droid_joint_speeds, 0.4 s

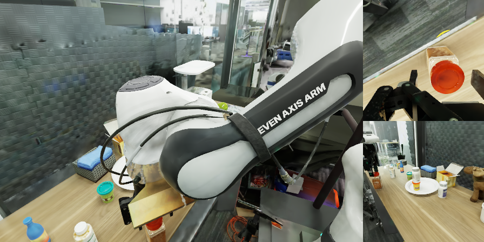R joints 17 -1 7 -128 0 127 62, 473 216 105, 0 1 -100, 62 79 1, 69. Camera 301 429 530, 37 -79 -49, -90 -43 0

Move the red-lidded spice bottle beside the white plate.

[0.00, 0.00, 0.00, 0.00, 0.00, 0.00, 0.01, 0.64]
